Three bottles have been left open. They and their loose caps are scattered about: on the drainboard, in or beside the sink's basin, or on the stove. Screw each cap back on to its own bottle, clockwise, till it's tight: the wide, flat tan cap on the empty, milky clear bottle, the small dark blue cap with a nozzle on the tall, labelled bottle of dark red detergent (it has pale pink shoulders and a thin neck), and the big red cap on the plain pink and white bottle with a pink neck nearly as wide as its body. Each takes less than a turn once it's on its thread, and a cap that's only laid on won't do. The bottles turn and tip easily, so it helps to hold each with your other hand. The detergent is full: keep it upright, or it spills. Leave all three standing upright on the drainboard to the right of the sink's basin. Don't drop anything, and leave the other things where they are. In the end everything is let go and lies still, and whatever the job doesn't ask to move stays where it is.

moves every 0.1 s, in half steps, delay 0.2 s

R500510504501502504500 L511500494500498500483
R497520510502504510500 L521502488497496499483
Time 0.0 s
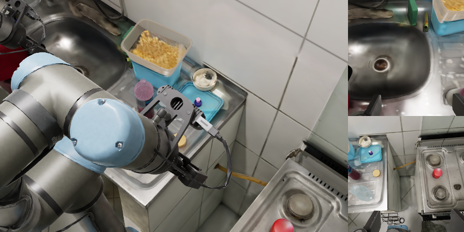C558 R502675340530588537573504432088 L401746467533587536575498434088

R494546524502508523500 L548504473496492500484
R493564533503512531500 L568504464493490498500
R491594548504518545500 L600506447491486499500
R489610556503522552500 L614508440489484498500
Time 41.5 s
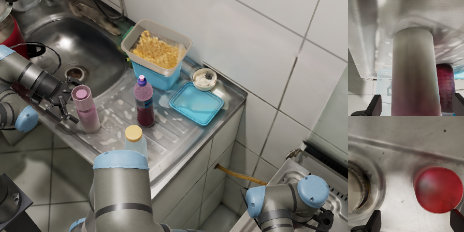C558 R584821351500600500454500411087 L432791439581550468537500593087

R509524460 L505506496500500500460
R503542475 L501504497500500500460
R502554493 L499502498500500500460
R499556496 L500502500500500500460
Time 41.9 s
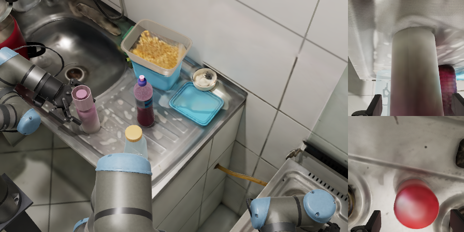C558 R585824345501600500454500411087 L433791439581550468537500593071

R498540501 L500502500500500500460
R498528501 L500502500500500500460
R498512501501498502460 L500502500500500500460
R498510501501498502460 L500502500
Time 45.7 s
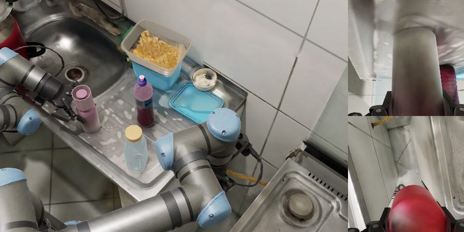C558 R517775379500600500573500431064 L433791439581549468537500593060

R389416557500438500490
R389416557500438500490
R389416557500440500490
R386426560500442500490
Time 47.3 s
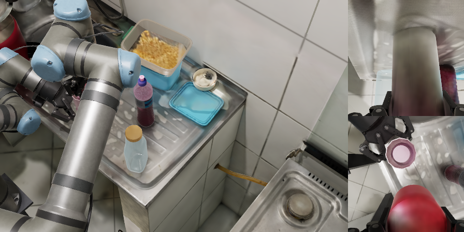C558 R440744427500600500586500551064 L433791439581549468537500593060

R494500507
hold
hold
R497504508
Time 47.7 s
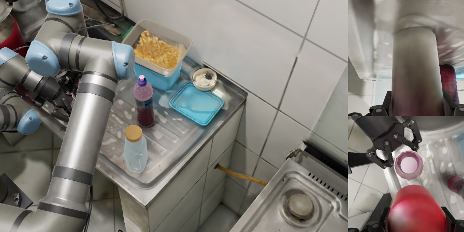C558 R438744428500600500584500554064 L433791439581549468537500593060

R490508514
R479518529
R470526539
R466532545
R464534546
R473534536
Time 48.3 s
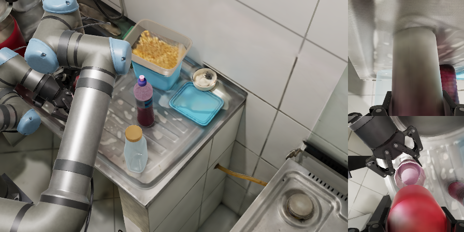C558 R433748434500600500584500554064 L433791439581549468537500593060

R479532525
R491524510
R495518504
R501510502
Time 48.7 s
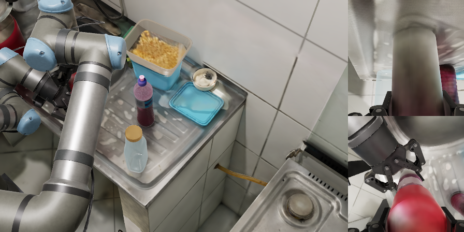C558 R429754439500600500584499554064 L433791439581549468537500593060

R500506500
R500502500
hold
hold
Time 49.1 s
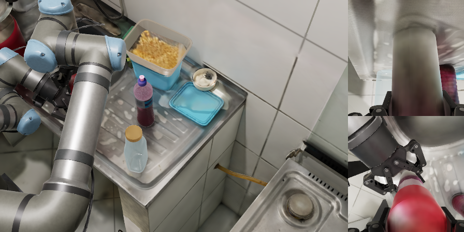C558 R429755439500600500584500554064 L433791439581549468537500593060

hold
R498502501
R500506500
R500510500
R500512500
R500512500
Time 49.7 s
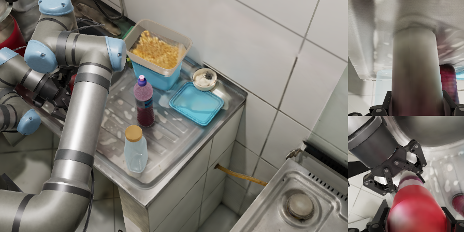C558 R429756439500600500584500554064 L433791439581549468537500593060

R500512500
R500516500
R500518500
R500520500
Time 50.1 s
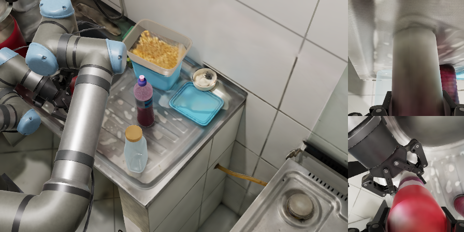C558 R429758439500600500584500554064 L433791439581549468537500593060

R500520500
R500520500
R500520500
R500520500
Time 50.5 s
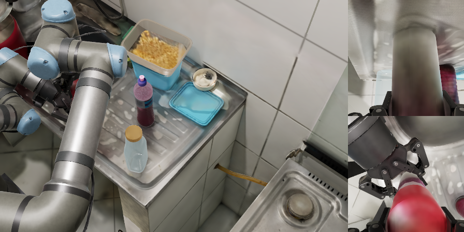C558 R429762439500600500584500554064 L433791439581549468537500593060

R500520500
R500520500
R500520500
R500516500
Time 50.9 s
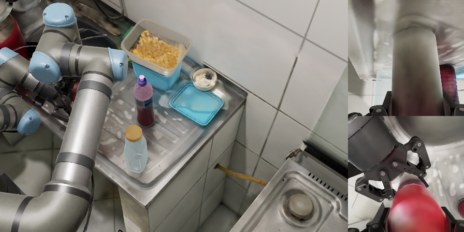C558 R429766439500600500584500554064 L433791439581549468537500593060

R500512500
R500508500
R500508500
R500508500
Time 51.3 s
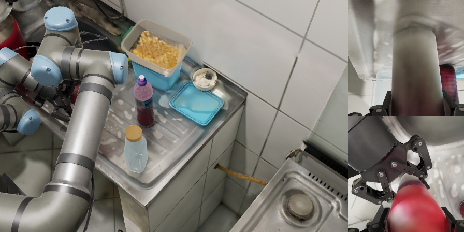C558 R429768439500600500584500554064 L433791439581549468537500593060

R500508500
R500512500
R500500500
hold
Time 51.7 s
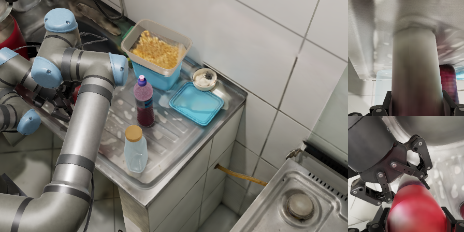C558 R429769439500600501584499554064 L433791439581549468537500593060

hold
hold
hold
R500502500502516499490
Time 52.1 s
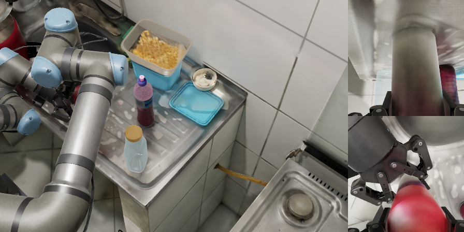C558 R429769439500600500584500554064 L433791439581549468537500593060

R500502500502530499490
R500502500502540499490
R500502500500540500490
R500502500501540502490
R500504500501542502490
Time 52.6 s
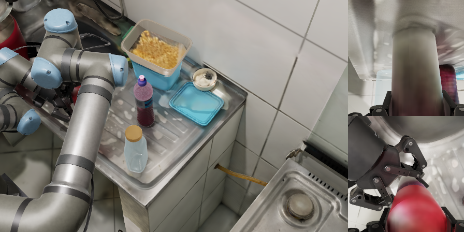C558 R429769439501600501594499535064 L433791439581549468537500593060

R500504500501542502490
R500504500498542501490
R500504500498540501490
R500504500498540501490
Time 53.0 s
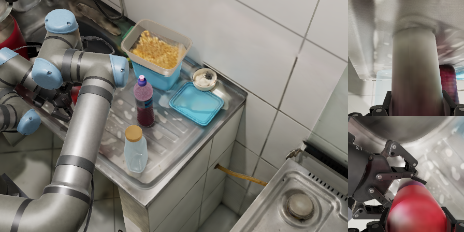C558 R429769439500600501600500506064 L433791439581549468537500593060

R500504500500540500490
R500504500500542500490
R500504500501542502490
R500502500501540502490
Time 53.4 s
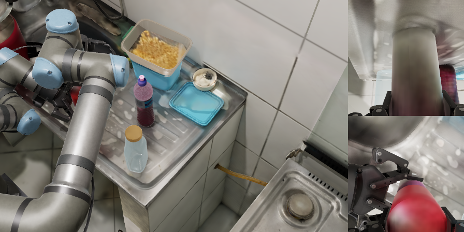C558 R429769439500600500599500484064 L433791439581549468537500593060

R500500500503540501490
R500500500502540499490
R500500500500542500490
R500500500500540500490
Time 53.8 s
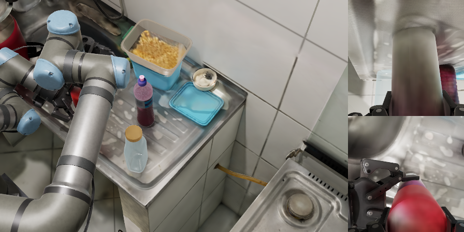C558 R429770439500600501591500459064 L433791439581549468537500593060

R500502500500540500490
R500502500500540500490
R500502500500542500490
R498500501501542502490
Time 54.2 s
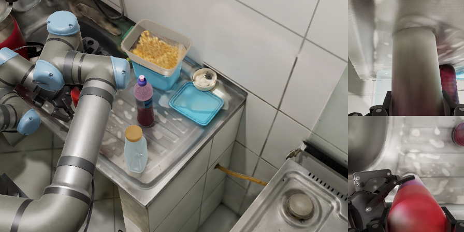C558 R429770439500600500575500434064 L433791439581549468537500593060

R498502501503540501490
R500502500501540502490
R500502500500540500490
R500502500500542500490
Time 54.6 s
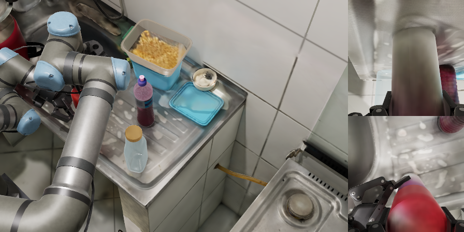C558 R429770439500600501556501417064 L433791439581549468537500593060

R500504500500542500490
R500504500500540500490
R500504500500540500490
R500504500500540500490
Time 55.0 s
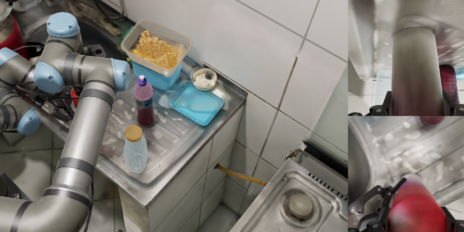C558 R429770439500600501535501406064 L433791439581549468537500593060

R500504500500542500490
R501506502500560500490
R501508502501558502490
R501508502503572501490
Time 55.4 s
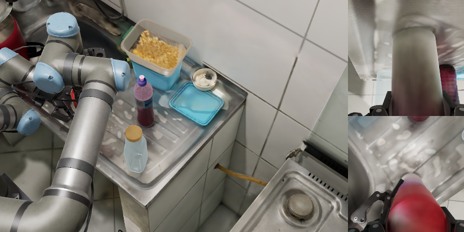C558 R429770439500600500523500403064 L433791438581549468537500593060

R500506500500542500490
R500508500500552500490
R500508500500564500490
R501508502503572501490
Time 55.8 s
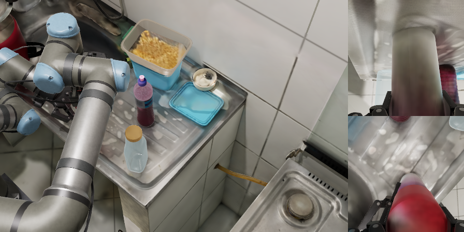C558 R429770439500600500498500400064 L433791438581549468537500593060

R501508502503588501490
R500506500500554500490
R502506499498542501490
R500506500500540500490
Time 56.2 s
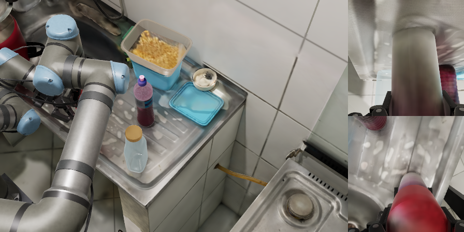C558 R429771439500600501459501409064 L433791439581549468537500593060

R500500500500500500490
R500500500500500500490
hold
R500500500500510500490
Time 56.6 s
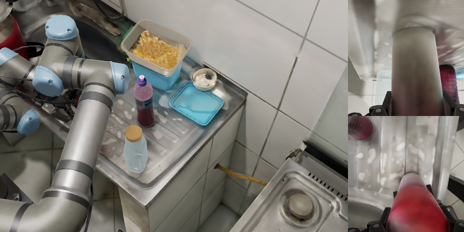C558 R429771439500600501451501413063 L433791439581549468537500593060

hold
hold
R500500500500516500490
R500500500500530500490
R500500500500532500490
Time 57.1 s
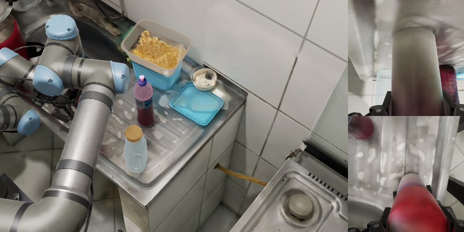C558 R429771439500600501446501416063 L433791439581549468537500593060

R500500500500522500490
R500500500500514500490
R501500502500512500490
R501500502500506500490
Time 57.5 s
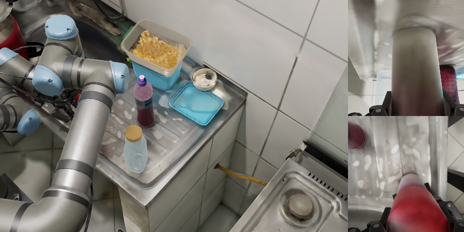C558 R429771439500600501433501426063 L433791439581549468537500593060

hold
hold
hold
R500500500500522500490
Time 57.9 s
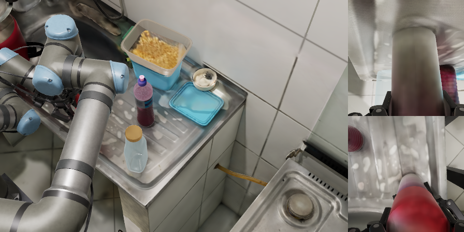C558 R429771439500600500431500428063 L433791439581549468537500593060

R500500500500544500490
R500500500500500500490
R500500500500500500490
R500500500500494500490
R500500500500518500490
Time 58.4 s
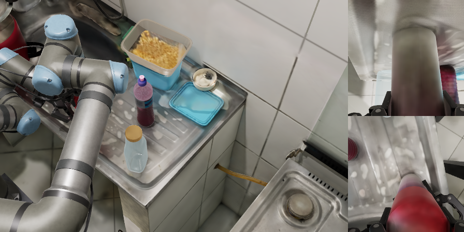C558 R429771439500600500428500431063 L433792439581549468537500593060

hold
hold
R500500500500514500490
R500500500500530500490
R500500500500532500490
